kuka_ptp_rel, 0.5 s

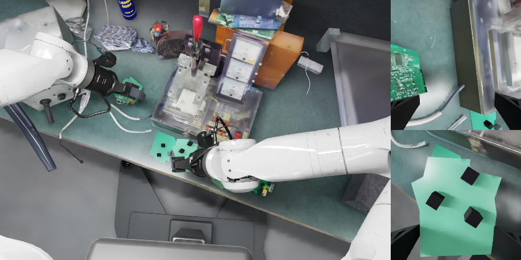R joints -9 -52 -38 -122 136 -4 -34, 246 15 83, 13 46 -88, 21 -88 -43, 73. L joints 3 -36 33 -81 -109 39 -18, 440 193 107, 8 -54 -84, -34 -80 49, 89. Camera 112 -17 884, 29 2 -96, 7 -100 0

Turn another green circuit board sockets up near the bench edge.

R: PTP_REL {A1 -0.56, A2 -7.13, A3 1.87, A4 3.72, A5 7.27, A6 -0.23, A7 -9.58}
R: GRIP(60.2)
L: PTP_REL {A1 -1.35, A2 -5.44, A3 0.24, A4 1.75, A5 -6.72, A6 5.35, A7 14.52}
L: GRIP(89.8)
